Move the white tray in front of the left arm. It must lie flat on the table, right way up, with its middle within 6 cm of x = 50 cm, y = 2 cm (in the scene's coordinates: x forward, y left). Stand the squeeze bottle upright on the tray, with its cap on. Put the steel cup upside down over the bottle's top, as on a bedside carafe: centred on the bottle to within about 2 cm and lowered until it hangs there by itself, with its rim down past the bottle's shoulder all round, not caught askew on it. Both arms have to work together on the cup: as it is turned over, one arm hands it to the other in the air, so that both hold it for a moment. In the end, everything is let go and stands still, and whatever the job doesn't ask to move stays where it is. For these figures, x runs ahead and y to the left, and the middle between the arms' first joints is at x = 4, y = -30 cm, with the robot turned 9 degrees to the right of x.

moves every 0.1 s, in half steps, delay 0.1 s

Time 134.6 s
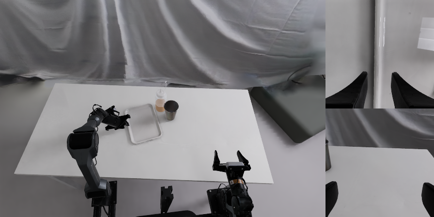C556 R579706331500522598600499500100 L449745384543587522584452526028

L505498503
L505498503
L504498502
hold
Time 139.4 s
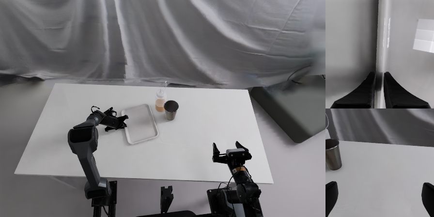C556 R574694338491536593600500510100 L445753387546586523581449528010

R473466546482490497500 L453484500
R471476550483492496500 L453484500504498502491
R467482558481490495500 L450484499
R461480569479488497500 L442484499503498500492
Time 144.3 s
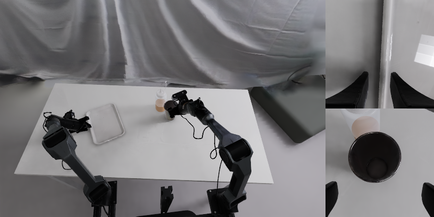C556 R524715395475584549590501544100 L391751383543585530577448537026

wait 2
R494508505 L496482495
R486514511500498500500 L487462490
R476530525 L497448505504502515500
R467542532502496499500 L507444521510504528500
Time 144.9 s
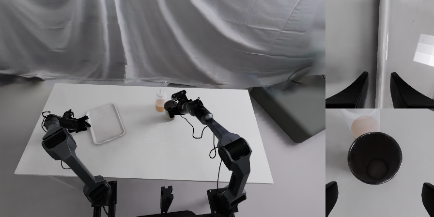C556 R523716396475584548590501544100 L391748383543585530577448537026

R468548537 L522458539513504538500
R472546538 L539476551513506541500
R478544539 L550492557513506541500
R479544538 L554498559514506543500
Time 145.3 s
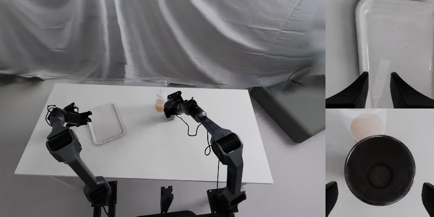C556 R519727402475585546589501545100 L396740390525590535588464530026

R483538532 L558500558517508540540
R486530527 L561500559520510538540
R490516519 L544500544517506527540
R493506514 L544496541519506523540
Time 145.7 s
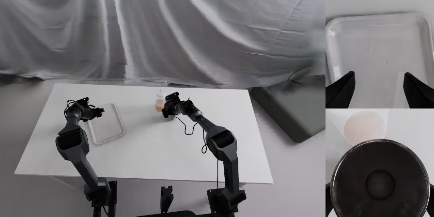C556 R517734406475585546589501545100 L406740399509590542596480522072

R495502512 L554494544521508522528
R495500512 L547494539519508520512
R495498509504500502460 L560490539521512519500
R496494508504500502460 L566488539524512519500
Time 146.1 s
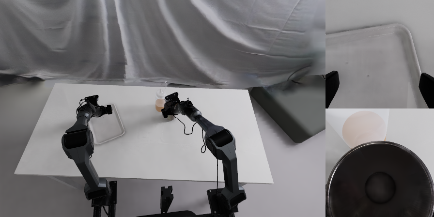C556 R516735406475585546589501545086 L414739405502586550598488515099

R498494507504500502460 L565488538524512517500
R498494507504500502460 L569486534525514515500
R498494507506500501460 L574484530526516512500
R497494505504500502460 L575482529527516511500
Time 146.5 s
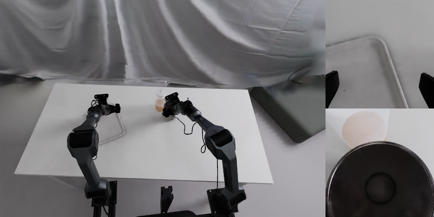C556 R516735406475585547589501545082 L424737409500581559600494508099

R498494504 L581480526526516510500
R500496503 L583480522528516508500
L581480519526516507500
R502490499 L584478514527518504500
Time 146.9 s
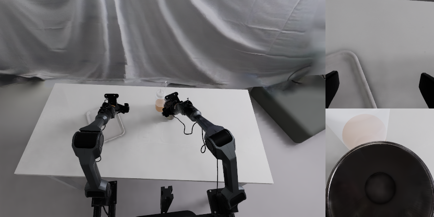C556 R516734407474584548589501546082 L437735413502573569600499498099

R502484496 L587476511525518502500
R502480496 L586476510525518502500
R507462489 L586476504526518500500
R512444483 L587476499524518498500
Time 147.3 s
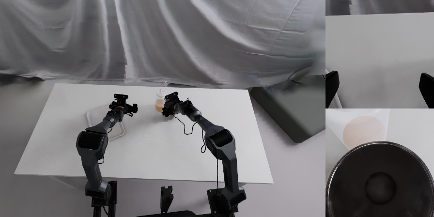C556 R516733407474584548589501546082 L451732415509564576599501487099

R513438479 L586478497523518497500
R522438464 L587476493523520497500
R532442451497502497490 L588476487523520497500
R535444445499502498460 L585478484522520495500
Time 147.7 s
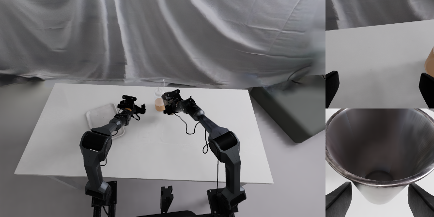C556 R518724404474583549589501545057 L465729414518555581597502477099

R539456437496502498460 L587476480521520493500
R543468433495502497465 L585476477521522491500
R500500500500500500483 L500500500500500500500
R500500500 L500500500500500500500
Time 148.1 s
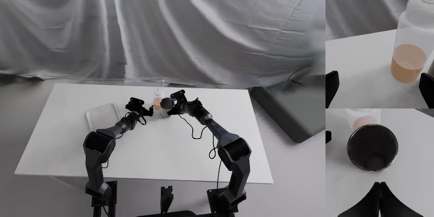C556 R522714396473582551589501545000 L478727411529547583594502467099

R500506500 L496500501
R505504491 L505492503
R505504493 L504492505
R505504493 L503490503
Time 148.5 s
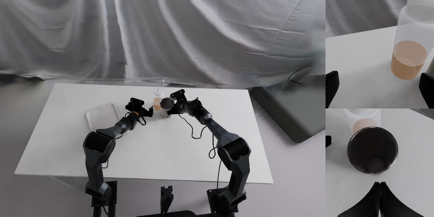C556 R521714397473581551589501545000 L476728411527550582595502468099

R505504493 L503492503
R500506497496500498540 L499486508507500496500
R497506503496500498540 L496480514512498495500
R491508508496500498540 L490472519518498493500
R488512510495498497540 L485468523522496492500
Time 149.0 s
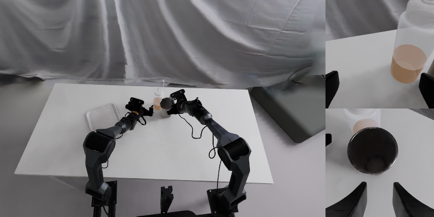C556 R521714398473581552589501545043 L477726412528545585595501469099

R486518511495498497540 L479470522522496489500
R486520511493498495539 L477476519521498491500
R485520513492498496523 L483492511511500494500
R483520511492498496509 L491506505
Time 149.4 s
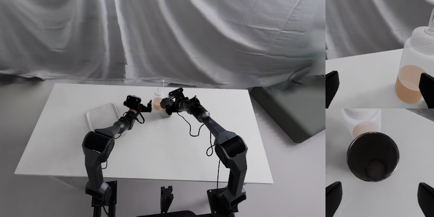C556 R519715401473582551589501546093 L474719416528533590596500470099

R483522511493498495500 L497516500
R482524512495498497500 L499518498
R481532515495498497500 L497518500
R482538520495498497500 L497516500
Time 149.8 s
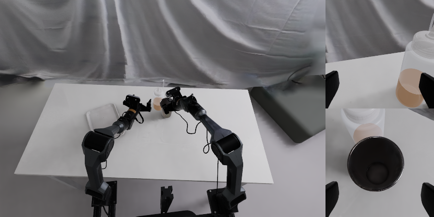C556 R516718403474583549589501546098 L474719416529532590595499470099

R482548522495498497500 L497510500
R483552524 L499504498
R489538515
R487534516
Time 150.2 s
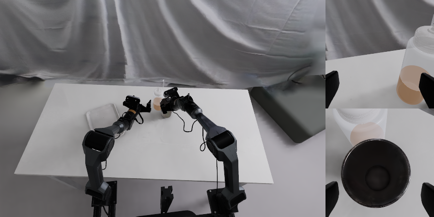C556 R514725407475585547589501546098 L473720416528533590595500470099

R486530517
R487530519
R489522512
R490520510
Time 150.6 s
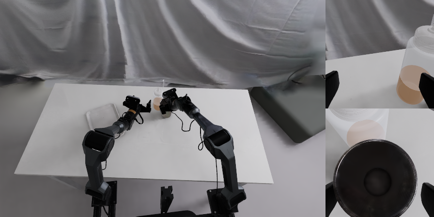C556 R513729409475585547589501546098 L473720416528533590595500470099

R490516510
R490518510
R492520509
R492520509
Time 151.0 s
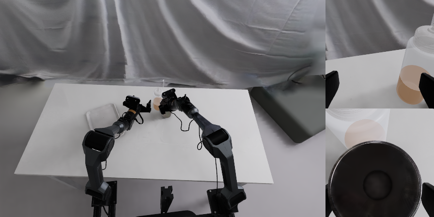C556 R512732411475585547589501547098 L473720416528533590595500470099

R492520509
R494514508
R494508505
R495504504
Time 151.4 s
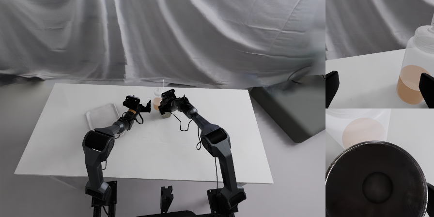C556 R512734412475585547589501547098 L473720416528533590595500470099

R497504503
R497504503
R496504501
R497504500
hold
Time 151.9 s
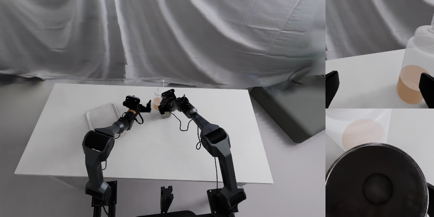C556 R511734412474584547588501547098 L473720416528533590595500470099

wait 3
R496498501
R491498505501500502500
R493498504501500502460
R497498500500500500460
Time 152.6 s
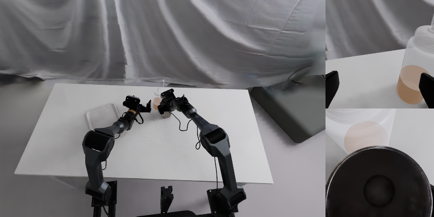C556 R510734412474584547588501547085 L473720416528533590595500470099

R500500500500500500460
R500500500500500500460
R500498500500500500460
R500498500500500500460
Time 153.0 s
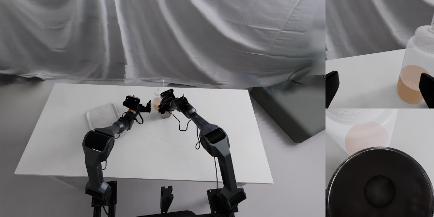C556 R510734412474584547588501547083 L473720416528533590595500470099

R502482496
R504466492
R513444481
R521422472
R534416459501502502490 L509502498
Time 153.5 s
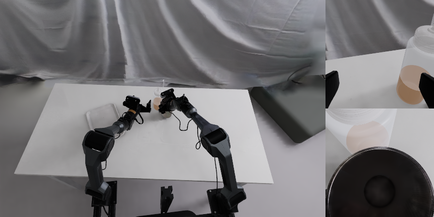C556 R511731411474585547588501547083 L473720416528533590595500470099

R543426449501504502490 L518502493500504500500
R543444449 L521502493
R548454448 L535504486500508500500
R549460452500506500490 L547504482500510500500
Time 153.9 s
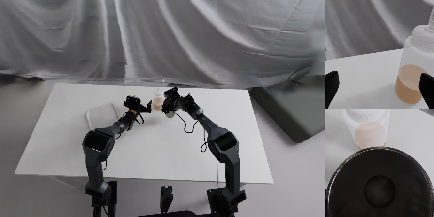C556 R516719402474584548588500547083 L476721415530533589595500468099

R547464456 L549504481500510500500
R537468467 L541504484500508500500
R531474475 L534504485498508501500
R526478481 L530504486498506501500
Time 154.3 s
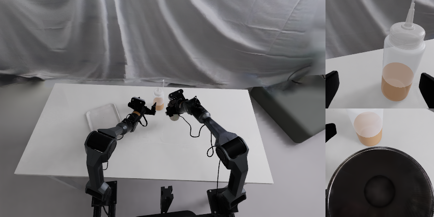C556 R521714396475585547589500546083 L483721412535533588593500463099

R523482484 L528504487
R520484489 L525504487498504501500
R518486490 L520504489497504500500
R516486492503504503490 L518504490
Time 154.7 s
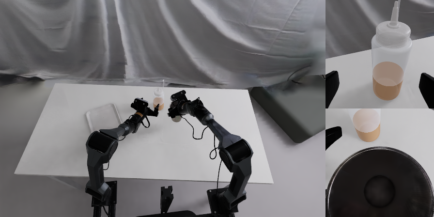C556 R524713393476585547589500545083 L486721411537533587592501460099

R515486490 L518504490497504500500
R515484490 L520504489
R513486494 L515504493
R510488500 L511504494
